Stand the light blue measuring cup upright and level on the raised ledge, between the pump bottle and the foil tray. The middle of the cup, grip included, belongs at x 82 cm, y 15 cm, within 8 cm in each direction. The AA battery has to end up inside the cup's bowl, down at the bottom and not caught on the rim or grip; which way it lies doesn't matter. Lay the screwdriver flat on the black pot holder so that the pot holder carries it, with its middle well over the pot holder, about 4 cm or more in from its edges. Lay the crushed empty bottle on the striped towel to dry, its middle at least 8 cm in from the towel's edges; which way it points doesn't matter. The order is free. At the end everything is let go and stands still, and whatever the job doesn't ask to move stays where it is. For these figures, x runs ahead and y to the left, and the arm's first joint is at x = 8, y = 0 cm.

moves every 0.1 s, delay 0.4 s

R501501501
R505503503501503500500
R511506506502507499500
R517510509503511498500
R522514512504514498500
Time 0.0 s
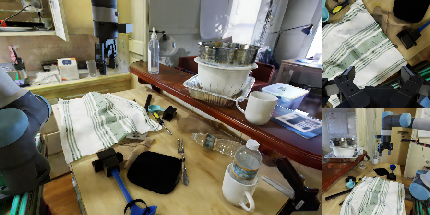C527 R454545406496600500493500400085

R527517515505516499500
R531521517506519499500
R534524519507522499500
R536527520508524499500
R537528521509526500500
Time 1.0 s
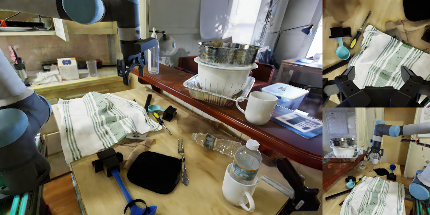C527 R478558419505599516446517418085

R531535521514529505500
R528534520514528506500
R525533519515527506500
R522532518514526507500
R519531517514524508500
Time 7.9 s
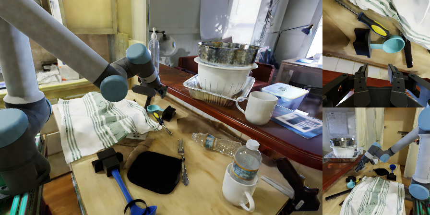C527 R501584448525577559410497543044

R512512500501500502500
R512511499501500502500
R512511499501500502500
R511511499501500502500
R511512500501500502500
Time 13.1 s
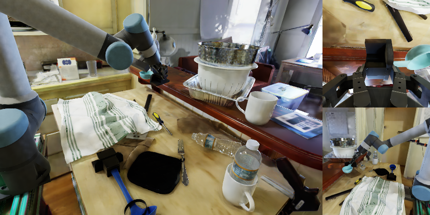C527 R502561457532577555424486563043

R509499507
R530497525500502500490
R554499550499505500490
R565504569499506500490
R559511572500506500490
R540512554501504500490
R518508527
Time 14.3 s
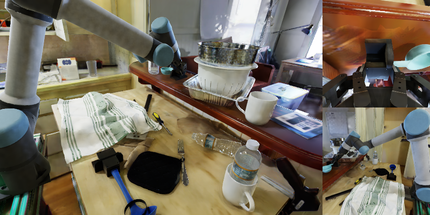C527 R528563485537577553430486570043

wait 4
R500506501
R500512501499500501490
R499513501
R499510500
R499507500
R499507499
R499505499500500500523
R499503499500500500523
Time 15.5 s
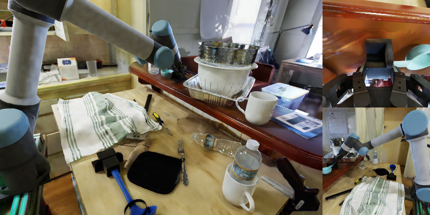C527 R528566485536577552430486570043

R500502499500500500523
R499503499500500500518
R499503499500500500506
hold
hold
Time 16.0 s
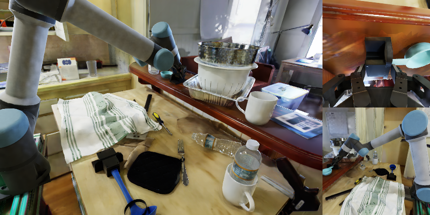C527 R528567485536577552430486570054

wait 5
R500485500
R500470500
R485455496495493500460
R469452491491487500460
R455451487488481500460
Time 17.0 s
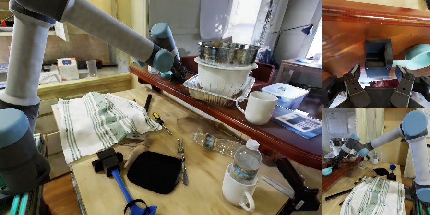C527 R527568485536577552430486570066

R451454487489481500472
R449457487488481499488
R448458487488481499500
R448456493488481499500
R449454500489481500500
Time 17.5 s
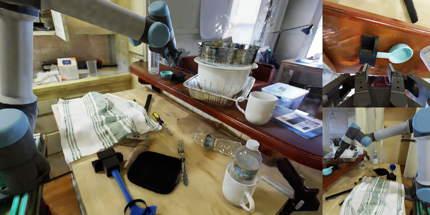C527 R516551481527584548419492559030

R467468504493488499500
R486484502497495499500
R498495500
R499495500
R499495500
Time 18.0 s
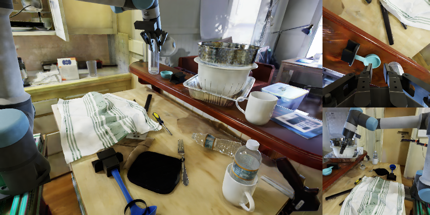C527 R494534478514592538406500533023

R499496500
R499497500
R499498500
hold
hold
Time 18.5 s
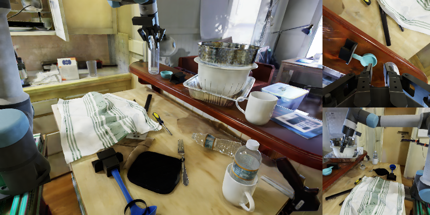C527 R492532478513592536405501531023

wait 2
R496521510497495500500
R481575532488482501500
R457640553477467501500
R463612540482474501500
R448622533480470501500
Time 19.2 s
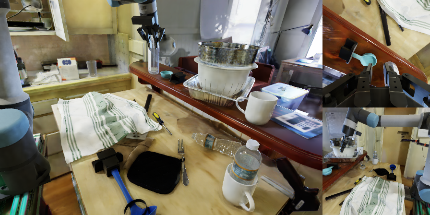C527 R492532478514592536405502531023

R439623524480468502500
R446607519483472502500
R467561506490484501500
R487524501496494500500
R490519501497496500500
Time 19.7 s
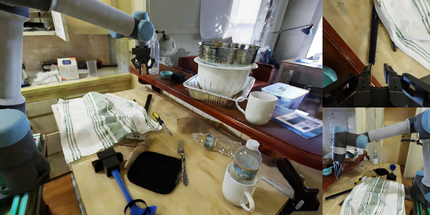C527 R475579495503599513401504489023

R499504499
R499504498
R500504498
R500503499
hold
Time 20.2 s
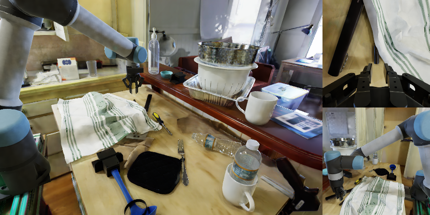C527 R462602499501600500405501468023

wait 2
R501506501
R502511502
R503515502
R502515502499500501500
R502515501
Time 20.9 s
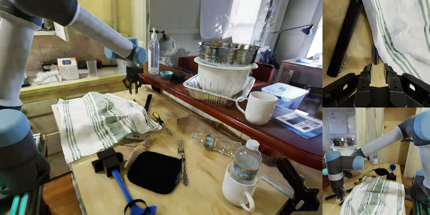C527 R462603499500600500405500468023

R501515501
R501515501
R501515501
R500513500
R500512500
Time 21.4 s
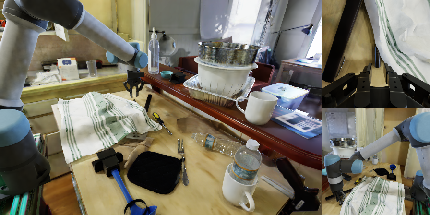C527 R463609499500600499405499468023

R500509500
R500507500
R500503500500500500477
R500502500500500500477
R500501500500500500478
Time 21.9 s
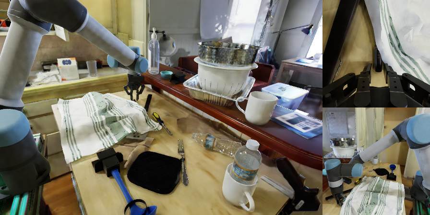C527 R463614500500600500405499468023

R499501499500500500487
R499501499500500500487
R499501499500500500487
hold
hold
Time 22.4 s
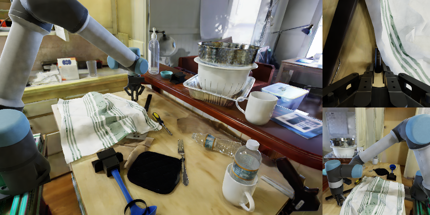C527 R463615500500600500405500468014

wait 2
R496491506
R493481513
R491460511503497502490
R491444504506495503490
R492433496512491505490
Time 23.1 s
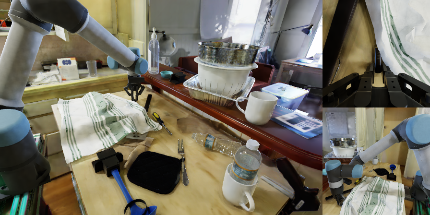C527 R463615500500600500405500468014

R494432493515489506490
R505433494513490505490
R513434497509494503490
R528440500504498500490
R537445501
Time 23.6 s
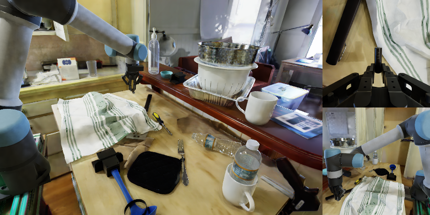C527 R459596502494599509408498461013

R528466501
R513484500
R501498500
R501497500
R501497500
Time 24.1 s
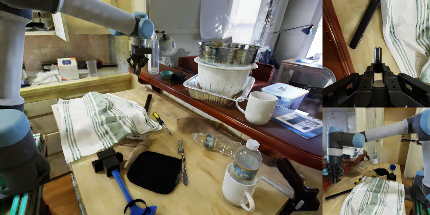C527 R469570501490598518411499454013

R501497500
R500498500
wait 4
R509497503
R531492509
R560487515
R580486516
R585489513
R575494507
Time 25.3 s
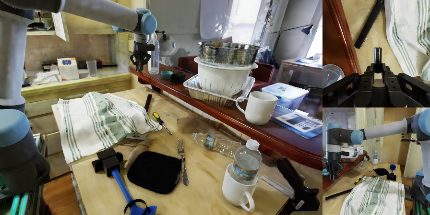C527 R472567502490598518411500454013

R551498503
R523502501
R505504501
R500504500
R500504500
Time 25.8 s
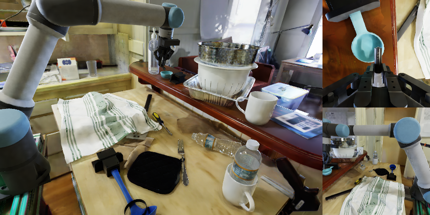C527 R505560507491598519411500454013

R500504500
R500503500
R500502500
hold
hold
hold
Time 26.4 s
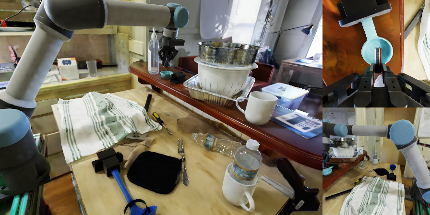C527 R509560507491598518411500454013

hold
R500506500
R501510500
R501513500
R501513500
R500513500
R501513500
R501511500
R501509500
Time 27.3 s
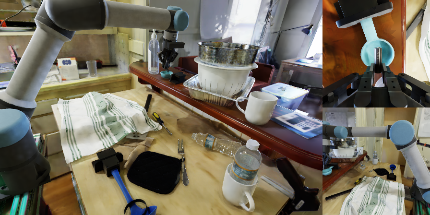C527 R509564507490598518411500454013

R500505500500500500514
R500502500500500500512
R500500500500500500512
R500500500500500500506
hold
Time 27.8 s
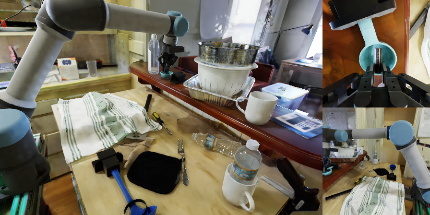C527 R509569507490598518411500454013

hold
hold
hold
hold
hold
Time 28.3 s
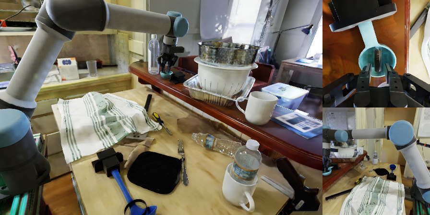C527 R509569507490598518411500454026

hold
R500483500
R500466500
R491453487493500496510
R482451473486500492510
R473452461485500491510
R471453459488500493500
R468456458495500496500
R467458458498500498500
R466460457
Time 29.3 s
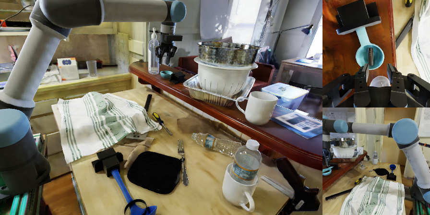C527 R505555501495600507411499454036

R467460457
R479473472
R491486488
R499497499
R499497499
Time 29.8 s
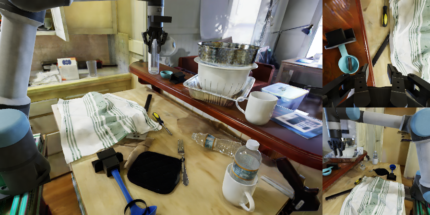C527 R491537482499600500411499454036

R500497499
R500497499
R500497499
R500498500
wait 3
R503505499
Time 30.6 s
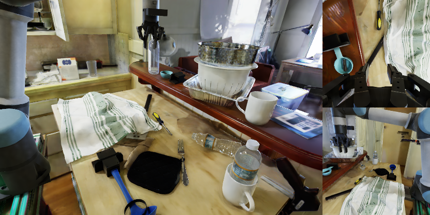C527 R488532477499600500411499454036

R510521495
R520544489
R527567482
R529583474
R526595466
R520599459
R511598455
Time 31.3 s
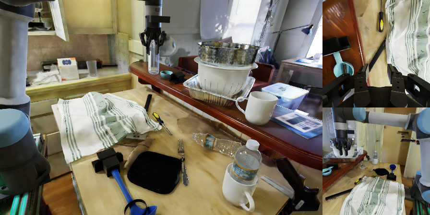C527 R492542474500600500411500454036

R503589454
R496575458
R493558466
R493538478
R496519489
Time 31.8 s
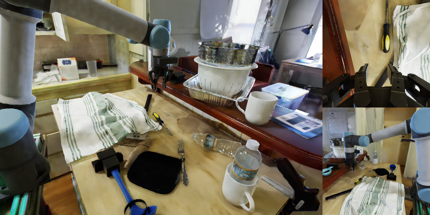C527 R502583458500600501411501454036

R498508496
R499504499
R498504499
R498504499
R499503499
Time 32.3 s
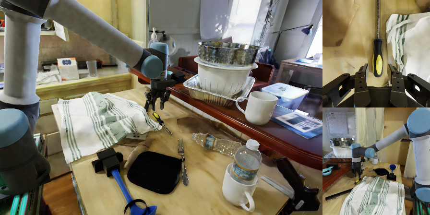C527 R500601447500600501411501454036

hold
hold
hold
hold
R500506501
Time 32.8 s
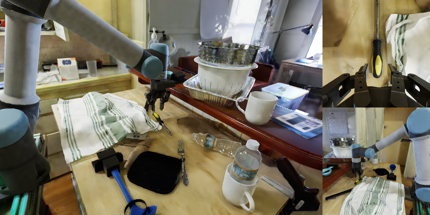C527 R500602446500600500411500454036

R501511501
R501515501
R500515501
R500515501
R500515501
R499515501
R499515501
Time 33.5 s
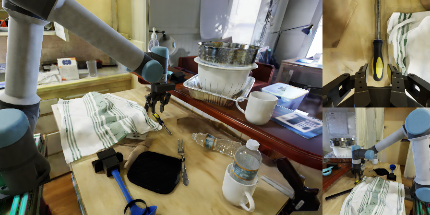C527 R500606447500600500411500454036

R499513501
R499510501
R499506501499499500464
R499502501499499500464
R499500501500500500464
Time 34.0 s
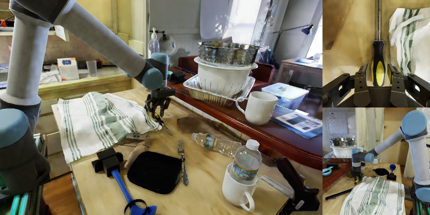C527 R500613447500600500411500454036

R499500501500500500474
R499500501500500500474
R499500501500500500474
hold
hold
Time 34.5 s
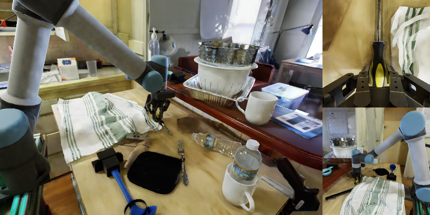C527 R500615447500600500411500454026

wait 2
R499482501
R499464501
R499450485500502500490
R498450469500505499490
R498453454501505499490
R498456451
R499473467
R500487486
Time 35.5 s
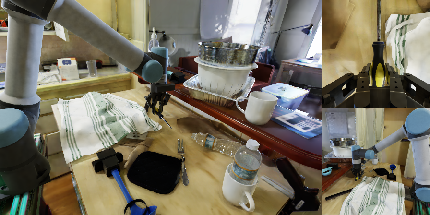C527 R500603444499600499410499456026

hold
R501498500
R501498500
R501498500
R501498500
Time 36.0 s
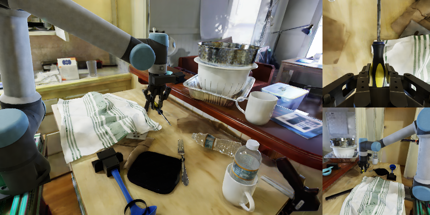C527 R499591429500600500409500459026

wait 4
R503503486
R508512452
R509523409
R501532380
R488534376
R479531394
R481521431
R489510469
R496503493
